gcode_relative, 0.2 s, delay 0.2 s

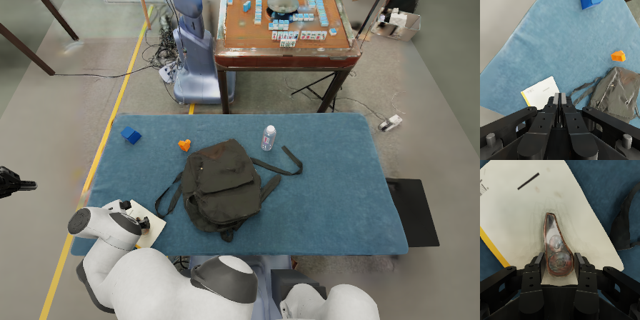R 273 412 34, -1 -3 -100, 45 -89 2, 36. L 377 623 345, 22 -35 -91, 57 -71 41, 1. Camera 225 -18 890, 39 1 -92, 0 -100 -1

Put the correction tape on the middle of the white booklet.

T1 G91 G1 X0.0 Y0.0 Z0.0 A0.0 B0.0 C0.0 S0.1
T2 G91 G1 X0.0 Y0.0 Z0.0 A0.0 B0.0 C0.0 S0.0
